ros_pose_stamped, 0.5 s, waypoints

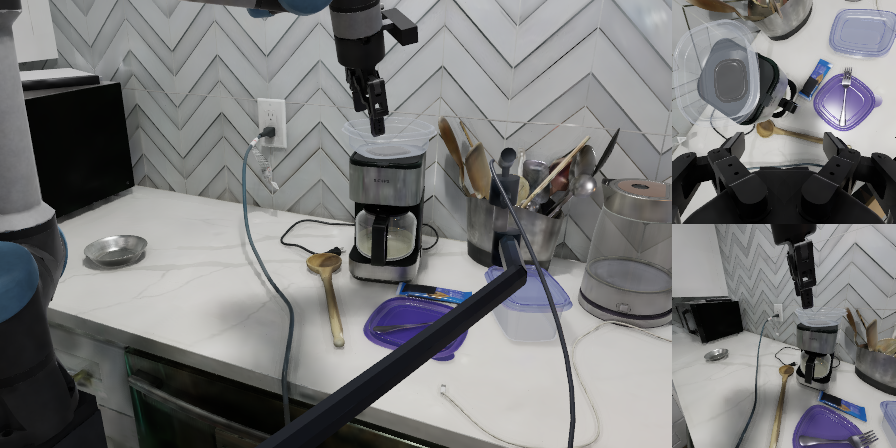R 506 -302 353, 34 0 -94, -72 -64 -26, 85. Camera -380 -649 544, 84 39 -37, 42 -91 0
pose: {position: {x: 0.5059, y: -0.3017, z: 0.3527}, orientation: {x: -0.891, y: 0.420, z: -0.157, w: 0.074}}
gripper: {position: 0.0850}

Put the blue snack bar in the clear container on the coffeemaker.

pose: {position: {x: 0.5322, y: -0.4252, z: 0.2115}, orientation: {x: -0.777, y: 0.627, z: 0.034, w: 0.049}}
gripper: {position: 0.0511}
